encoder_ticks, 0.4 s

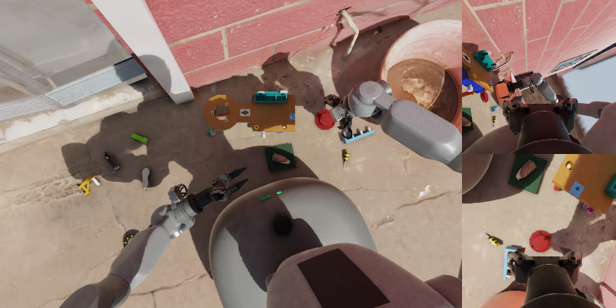R joints -36 41 -22 84 -35 -17 -67, 386 -328 83, 2 -3 -100, 98 20 2, 96. L joints 35 -36 59 -78 -107 0 73, 285 64 303, 21 -96 20, -33 13 94, 95. Camera 312 99 1142, 5 -2 -100, -32 -95 0
1633,2512,1801,3008,1645,1853,1284,96,2445,1642,2724,1165,833,2046,2880,95

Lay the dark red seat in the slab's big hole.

1627,2563,1782,2913,1625,1884,1334,97,2445,1642,2724,1165,833,2046,2880,95
